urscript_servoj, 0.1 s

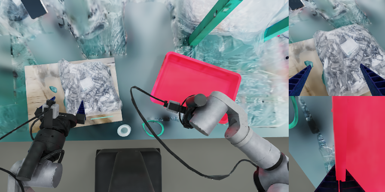R joints -32 -55 42 -111 -53 89 -112, 292 -260 52, -1 0 -100, 95 -30 -1, 4. L joints 26 12 -5 -133 12 46 95, 341 226 112, 80 -11 -59, -15 -99 -2, 103. Camera 303 3 849, 8 -10 -99, 0 -100 10
servoj([-0.5658, -0.9625, 0.7414, -1.9336, -0.9181, 1.5586, -1.9469]) # right
rq_move(245) # right
servoj([0.4477, 0.2084, -0.0932, -2.3297, 0.2179, 0.8091, 1.6498]) # left
rq_move(0) # left

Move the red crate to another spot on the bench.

servoj([-0.6030, -0.9527, 0.7829, -1.9342, -0.9124, 1.5549, -2.0582]) # right
rq_move(255) # right
